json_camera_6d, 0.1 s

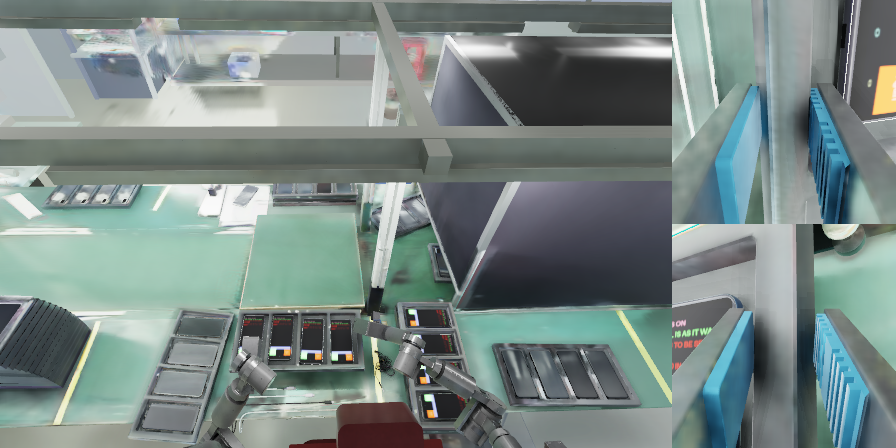R 84 348 1195, -43 12 90, 87 32 37, 24. L -251 449 1086, -9 44 90, -1 -90 44, 18. Camera 1220, 2 -69 -72
{"right": {"position": [0.084, 0.348, 1.195], "rotation": [0.241, -0.940, 0.242, 0.871, 0.320, 0.374], "gripper": 0.024}, "left": {"position": [-0.251, 0.449, 1.086], "rotation": [-0.996, -0.034, -0.085, -0.007, -0.899, 0.438], "gripper": 0.018}}

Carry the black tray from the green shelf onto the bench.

{"right": {"position": [0.084, 0.358, 1.205], "rotation": [0.242, -0.940, 0.242, 0.870, 0.320, 0.375], "gripper": 0.000}, "left": {"position": [-0.250, 0.461, 1.094], "rotation": [-0.996, -0.033, -0.086, -0.008, -0.900, 0.437], "gripper": 0.000}}
